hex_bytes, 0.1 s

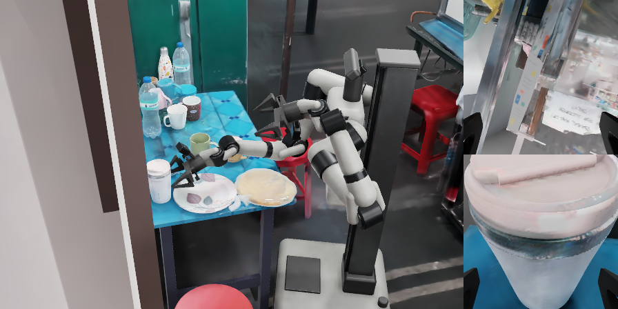R -220 1118 1480, -86 35 -37, -39 1 92, 89. L 79 789 1324, -91 39 13, 0 31 -95, 89. Camera 1199, 0 56 83, 100 0 0

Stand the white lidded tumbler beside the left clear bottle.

8038018A47FE7F5800022800800800800800800024
